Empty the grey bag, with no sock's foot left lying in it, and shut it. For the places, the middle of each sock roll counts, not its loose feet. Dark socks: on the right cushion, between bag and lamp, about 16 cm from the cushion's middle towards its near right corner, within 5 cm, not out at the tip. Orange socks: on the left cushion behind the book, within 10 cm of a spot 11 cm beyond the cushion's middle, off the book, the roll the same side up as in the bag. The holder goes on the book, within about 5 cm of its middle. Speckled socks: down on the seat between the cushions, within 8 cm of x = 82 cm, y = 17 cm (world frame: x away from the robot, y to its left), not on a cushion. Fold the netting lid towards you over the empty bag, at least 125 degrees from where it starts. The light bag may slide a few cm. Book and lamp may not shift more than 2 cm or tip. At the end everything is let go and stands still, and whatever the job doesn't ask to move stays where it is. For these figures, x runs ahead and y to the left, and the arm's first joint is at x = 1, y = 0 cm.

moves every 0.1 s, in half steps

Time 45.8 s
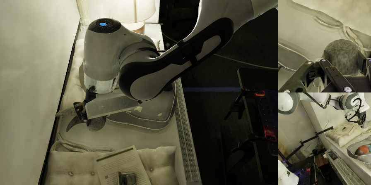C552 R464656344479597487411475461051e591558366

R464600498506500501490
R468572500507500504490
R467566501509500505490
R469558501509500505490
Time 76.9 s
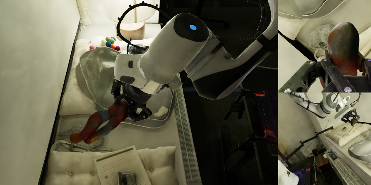C552 R484636342455589504564535432047e615531367

R427512408497462505490
R425512407497460505490
R426510410499462506490
R427512408497462505490
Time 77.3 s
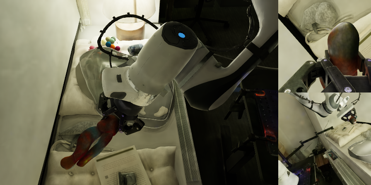C552 R477637329454589496575536445047e609536368

R425512407498462503490
R428512409498462503490
R427518408501462503490
R427522408501462503490
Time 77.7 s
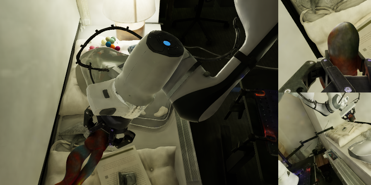C552 R470637317454588487584538460047e602543368

R428526409501464503490
R427536411499468502490
R428546413499472502490
R430550417499476502490
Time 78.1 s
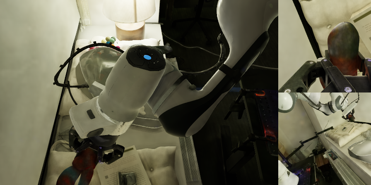C552 R464640305456588480589538474047e594552366

R433564421499484502490
R436574427499492502490
R437582430
R446570450
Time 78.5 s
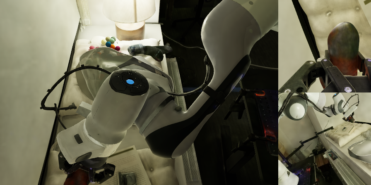C552 R458649295458588476590537478047e588564361

R449570461
R454566471
R457562479504500505490
R462556482504500505490
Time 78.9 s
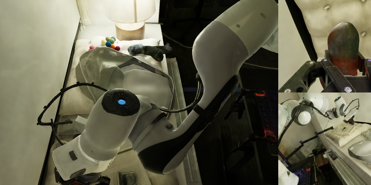C552 R455657290459588475590536478047e585572357

R469552486506500506490
R473546491506500506490
R475538495506500506490
R477534496506500506490
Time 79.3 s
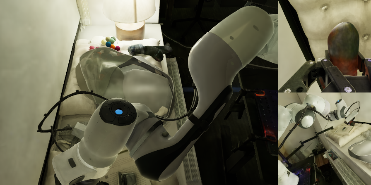C552 R454663289459588476590536478047e583577355

R477530496506500506490
R480530495506498506490
R480532495506498506490
R481528496506498506490
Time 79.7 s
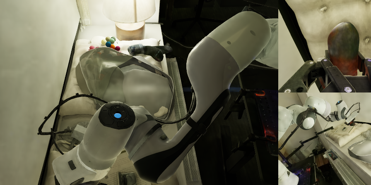C552 R453665289459588476591536478047e583580354

R483522497506500506490
R483518497506500506490
R483512497505500508522
R483512497503500506522
